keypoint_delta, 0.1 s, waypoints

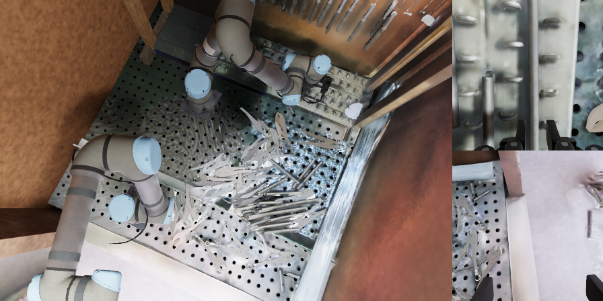R -211 1032 -373, 42 88 -23, -48 0 -88, 87. L 398 1442 597, 0 100 0, -38 0 -92, 23. Camera 1586, 0 98 19, 100 0 0

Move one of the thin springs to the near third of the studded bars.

L501523501498500495502500503
